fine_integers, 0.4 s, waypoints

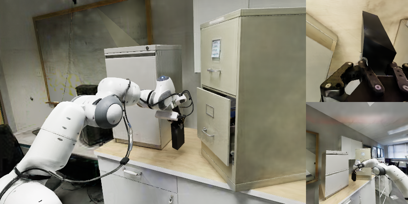R 849 -40 196, 44 0 -90, 2 100 1, 37. Camera -198 -579 634, 80 55 -23, 55 -83 -6
84914,-4014,19570,304,26914,63,3673

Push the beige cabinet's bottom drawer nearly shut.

88054,-3279,14583,2091,26548,-505,26
